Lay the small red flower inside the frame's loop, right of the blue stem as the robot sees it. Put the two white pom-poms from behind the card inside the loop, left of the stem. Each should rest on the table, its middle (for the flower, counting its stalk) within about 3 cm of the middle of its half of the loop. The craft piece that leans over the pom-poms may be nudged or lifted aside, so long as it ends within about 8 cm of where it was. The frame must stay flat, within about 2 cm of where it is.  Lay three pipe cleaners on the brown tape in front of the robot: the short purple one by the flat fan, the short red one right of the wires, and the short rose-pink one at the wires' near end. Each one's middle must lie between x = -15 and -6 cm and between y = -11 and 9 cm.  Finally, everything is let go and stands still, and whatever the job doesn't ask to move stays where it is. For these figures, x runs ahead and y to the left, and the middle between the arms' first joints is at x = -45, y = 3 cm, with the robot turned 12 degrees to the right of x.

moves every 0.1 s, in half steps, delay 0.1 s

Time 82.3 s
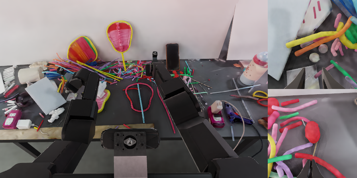C550 R522683440491577563600509503003e548626338 L403673401434572521531500595024e433648323

R499474516515500493498
R499474518516500493498
R497474521516498493498
R495474522516498493498
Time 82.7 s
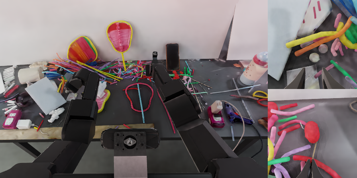C550 R523683441494573568600506502002e548628337 L403673401434572521531500595024e433648323

R492472521516498493498
R494472520516498493498
R491472519515496493498
R490474516511496495498
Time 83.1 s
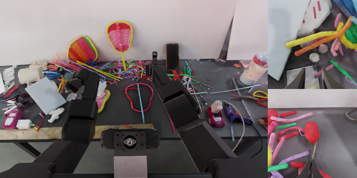C550 R524682443497567574600503502002e547628337 L403673401434572521531500595024e433648323

R491476513507498497498
R490476511505498498498
R487476510
R488476512505496498498
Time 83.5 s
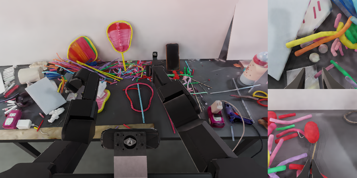C550 R524682444497565576600502502002e547628337 L403673401434572521531500595024e433648323

R488476512505496498498
R489476509
R490484507
R490482507
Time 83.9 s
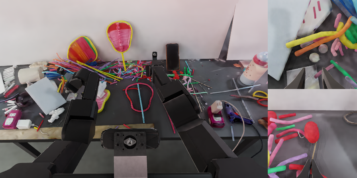C550 R524682444498565576600501502002e547628337 L403673401434572521531500595024e433648323

R490484507
R493484508
R496486506
R500488504
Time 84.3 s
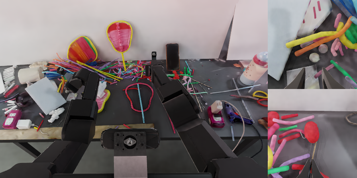C550 R523681444497565576600501503002e547628337 L403673401434572521531500595024e433648323

R501496502
Re501494502
hold
R508498503
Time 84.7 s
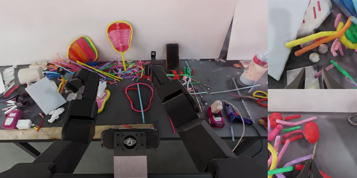C550 R522681444496565576600501504002e547627337 L403673401434572521531500595024e433648323

R508496503
R505498502
R504500500
R504500500
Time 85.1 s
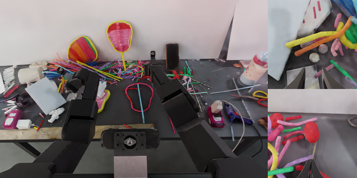C550 R522681444496565576600500504002e547627338 L403673401434572521531500595024e433648323

R507500501
R504500500
hold
hold
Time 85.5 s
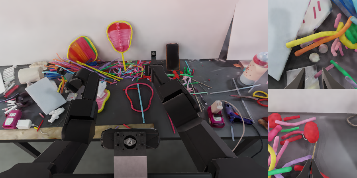C550 R522681444497565576600501504002e547627337 L403673401434572521531500595024e433648323

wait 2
R495486485498500501499
R492476468
R482466455503494501499
R476474438497492499499
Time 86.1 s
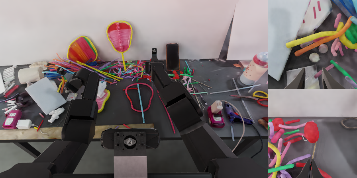C550 R523675441498566575600501502002e551632335 L403673401434572521531500595024e433648323

R472464438500492500499
R472460438502492499499
R472476420497490499499
R471494403490488498499
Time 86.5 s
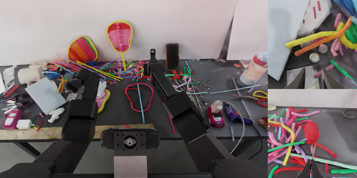C550 R519669429495569572600501506002e558642327 L403673401434572521531500595024e433648323

R472510396486486498499
R470516400488486499499
R477522420493492499499
R484530435496494500499
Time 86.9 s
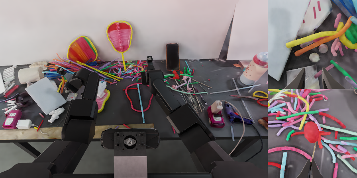C550 R514669411491576564599501513002e563650319 L403673401434572521531500595024e433648323

R489538446
R493542451
R491550451
R491550451
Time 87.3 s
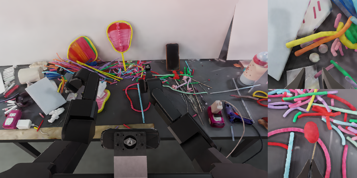C550 R512675402489577563599501515002e564656313 L403673401434572521531500595024e433648323

R493548455
R494546459
R498532472497500497519
R501518484497500497519
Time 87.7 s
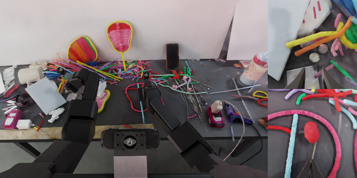C550 R510681395489577563599501515004e564660308 L403673401434572521531500595024e433648323

R504508494499500498514
R504510494
R504510494
R504510494
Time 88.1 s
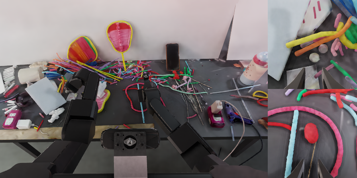C550 R510682395489577563599501516019e564661307 L403673401434572521531500595024e433648323

R502510495
R502508495
R501506497
R503482497
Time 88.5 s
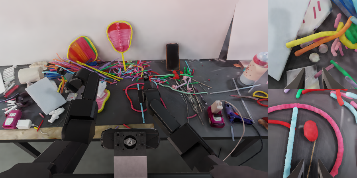C550 R510683394490577562599500515019e564661306 L403673401434572521531500595024e433648323

R503462492
R499442494
R498432496
R497450503
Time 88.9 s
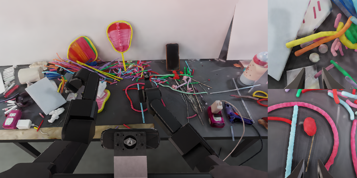C550 R511679391491579560599500515019e565661306 L403673401434572521531500595024e433648323

R497464512507498501500
R499480512
R498484510
R498484510
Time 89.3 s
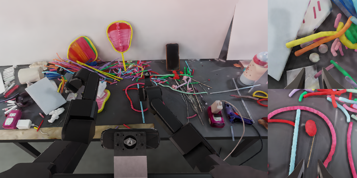C550 R511675390490579561599501515019e565660307 L403673401434572521531500595024e433648323

R497484508
R497488508
R497494503
hold
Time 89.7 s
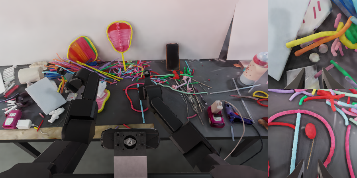C550 R511674391490578562599500515019e565660308 L403673401434572521531500595024e433648323

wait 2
L485520505
L469540510
L467548504
L469538505
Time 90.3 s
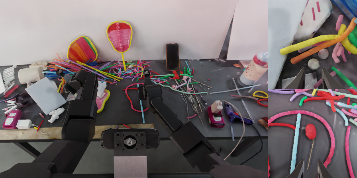C550 R511673392490578562599500516019e565659308 L400678402433571522531500595024e433648323

L473526508
L475522507
L484514503
L490506498
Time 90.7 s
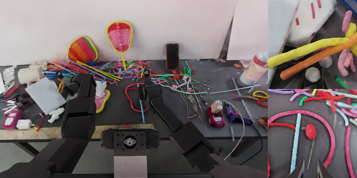C550 R511673392490578562599500516019e565659308 L396683404433571522532500595024e433647324

L491500500502498499492
L491498500502498499492
L493500499499498498488
L494498501500498500493
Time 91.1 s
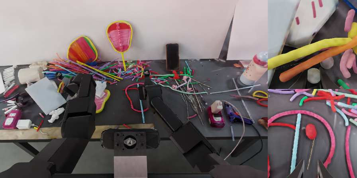C550 R511673391490578562599500516019e565659308 L396684404433571522531500595014e433646324

L494498501500498500487
L496498500499498498488
L495498498500500500489
L493498499501500502489
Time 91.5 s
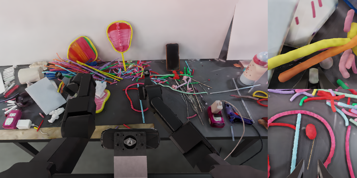C550 R511673391490578562599500516019e565659308 L396684404434572522531500595011e433646324

L493498499
hold
hold
hold
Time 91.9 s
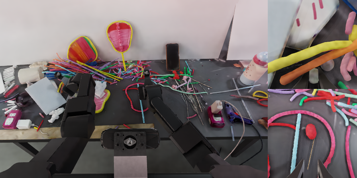C550 R511673391490578562599500516019e567659308 L395683404434572521531500595011e433646324

R523490487497490499500 L514484496
R548478476495478498500 L525468493
R579476475498464490500 L535446495504502505490
R583482475496452486500 L546450490
R582486478495448485500 L555464490501516502490
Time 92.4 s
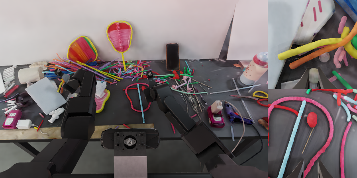C550 R517673385478582553592499540019e579655306 L400676402434573520529500596011e433647323

R581482481497446484500 L559472491500528500490
R585486479496446482500e607412498 L563478484498544501490
R590496476495446480500e597404500 L565480484499558498490e485560432
R598508475494444476500 L571476483501562497490e486556431
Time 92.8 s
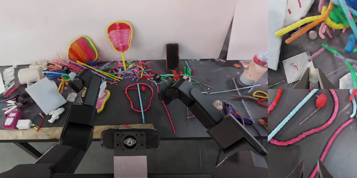C550 R529669378465586537564494577019e599641305 L413672401443576533553503585011e431653317

R595514472491444480500 L579476481500560491490
R591512474491446480500 L588476486501562493490
R592510476489448481500 L595478486501562497490
R590510476489448481500 L623494486497562497490
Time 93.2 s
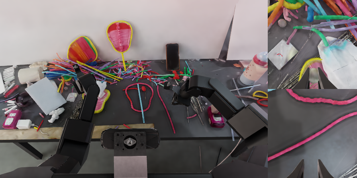C550 R545670370464592515520492598019e611626306 L429669398467579551585501553011e427660307

R589510477491448480500 L634500490497560497490e523514487
R580510477492452482500e507450521 L642508493494560496490e532508498
R574514479492456482500e502464519 L651512493493558494490
R571524481495468485500 L659518498496546495490
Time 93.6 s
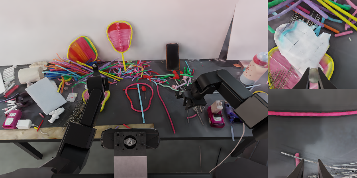C550 R559671363473596497476497597019e613616309 L453669397491582556599502513011e429662306

R560534486499484492500 L655518507497532497490
R534518487499494498500 L649526509495528498490
R517494494 L640520513497528499490
R496494500e505472506 L601528509497518499490
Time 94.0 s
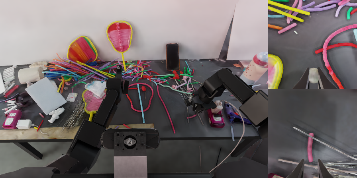C550 R569676361480598492466501594019e615611309 L479673398505583556599501489011e438661309

R495496502e504466509 L572540503497508497490e526486519
R510498498501496493500 L548548498e512490512
R512502497 L531546501498504505490
L521526502498502501517
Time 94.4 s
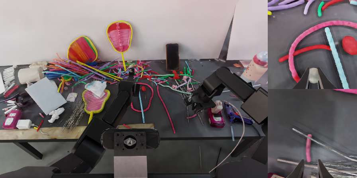C550 R568675361480598492465500594019e615608310 L491681399509583555599500483011e443659311

Re503480503 L515510500497502499517
Re503482503 L519496498499502498514
R509498500 L519496498
R502496504 L520494500
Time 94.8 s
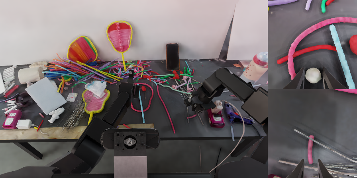C550 R568676360480598491465501594019e615606310 L491684400508584554599501484026e443659311

R497496503 L519496498
L517494499
L511496499
L505496502
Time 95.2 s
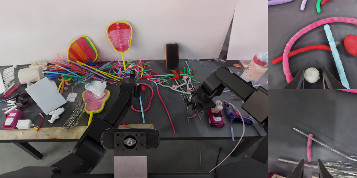C550 R568675361480598492465500594019e616606310 L493684399509584554599500483026e444659312

L501480497
L500462491
L500440491
Re502468505 L497426493506500499500e476484520
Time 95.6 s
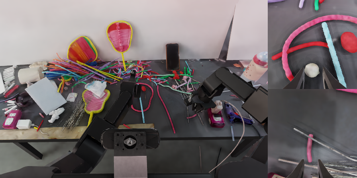C550 R568675361480598492465500594019e616605311 L493681398509585551599500483026e444659312

Re501468506 L494448501509500500500e475486518
R510498498 L489476505508502503500
L478502501
R496502502 L480506500
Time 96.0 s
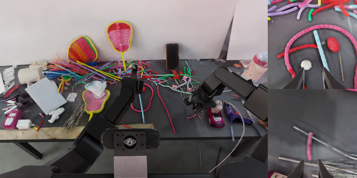C550 R569675361481598493465500594019e616602311 L496672397510584554598499482026e443657315

R497504499 L482506499
R498504496 L482506499
R500504496 L487504500
R500504496 L493500499
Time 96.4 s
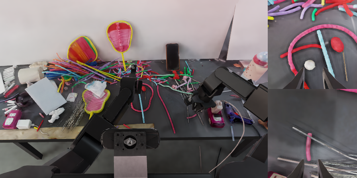C550 R569675361480598492465500594019e616602311 L494673397509584554599500483026e442657315

hold
hold
hold
hold
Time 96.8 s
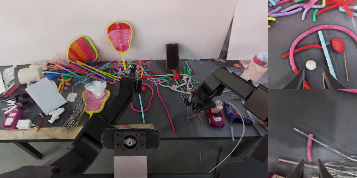C550 R569676361480598492465500594019e616602311 L493672397509583555599501483026e442657315

hold
R498512496502504499500
R498524495502508499500
R494528487497506503500
R497536484495504502500e497500503
R499536489e494496507
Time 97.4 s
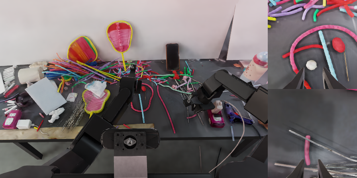C550 R568679361478597495469498595019e616603311 L493672397509583555599501483026e442657315

R507528492
R501512508
R500514509
R495510504
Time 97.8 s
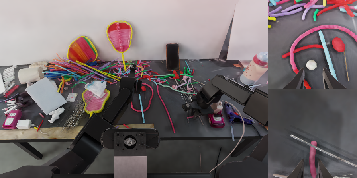C550 R569684359479598494469500595019e615603311 L493672397509583555599501483026e442657315

R495506504
R494506501500500500494e494496507
R495506502500500500494e494496507
R497504497
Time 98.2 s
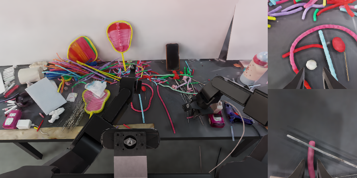C550 R569685360480598495469499595016e615603312 L493672397509583554599501483026e442657315

R496502502
R496502502
R496502502
R496502500500500500495
R496502502500500500495
R496502500
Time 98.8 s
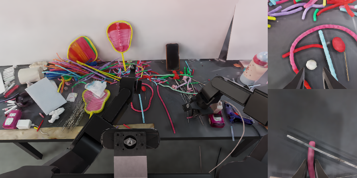C550 R568685360479598495470499595009e615602312 L493672397509583554599501483026e442657315

hold
hold
hold
R497502499500500500493
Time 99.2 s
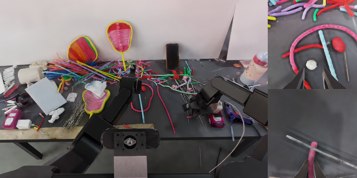C550 R568685360479598495470499595007e615602312 L493672397509583554599501483026e442657315

R497502499500500500493
R497502499498500501495
R497500499498500501495
R497500499500500500495
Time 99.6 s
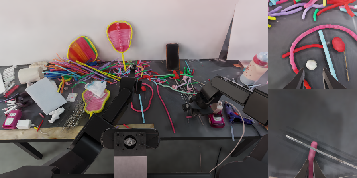C550 R568685360479598494469499595006e615602312 L493672397509583554599501483026e442657315

hold
hold
R497498499
R497496499
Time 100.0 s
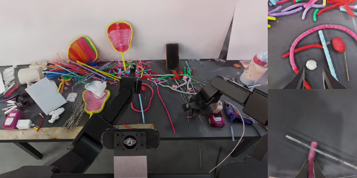C550 R568685360479598494470499595006e615602312 L493672397509583554599501483026e442657315

R500494500
R500492500
R507490497
R516488491e512476492
